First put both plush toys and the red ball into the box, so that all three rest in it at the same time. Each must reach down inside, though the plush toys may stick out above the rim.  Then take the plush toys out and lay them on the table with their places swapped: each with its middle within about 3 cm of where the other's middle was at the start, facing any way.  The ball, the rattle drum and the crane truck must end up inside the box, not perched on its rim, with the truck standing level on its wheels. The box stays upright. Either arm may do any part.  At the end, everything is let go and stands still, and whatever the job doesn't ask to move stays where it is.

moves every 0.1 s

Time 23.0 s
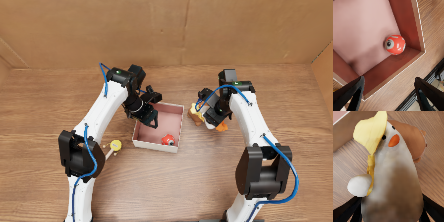C564 R547693343491598515565494576063 L483689329538590481574458448068

R432456510508504500500 L424495528518500508500
R430465508506504500500 L422498527519500509500
R430475509505504500500 L420500527520500510500
R429492509503504500500 L418501527520499510500
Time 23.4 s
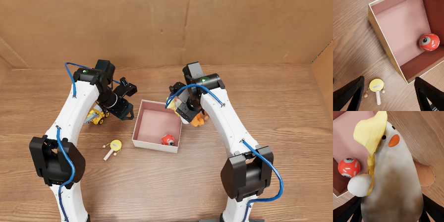C564 R524684344490597520563491577063 L462688337534594499578472444068

R430503507501504500500 L417502526519499511500
R443509506501505500500 L417507525518499510500
R456512506502505500500 L419511523517500510500
R478504507503505500500 L432518517512501508500
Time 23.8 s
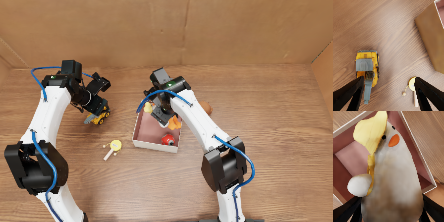C564 R501691343491598517562492578063 L433690348524594525583493444068

R492496510504504500500 L445523512507502507500
R499489510505504501500 L468517505503503505500
R500487510505502501500 L484514500500502503500
R500488509504502501500 L492513498498502502500
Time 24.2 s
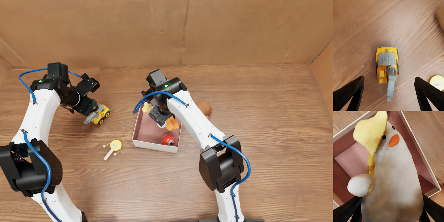C564 R500692343492598518564491576063 L424693351521593530582500443068

R500488508504501501500 L493512498
R500491506503501501500 L493511499
R501495503 L493511499
R501496502 L494511499
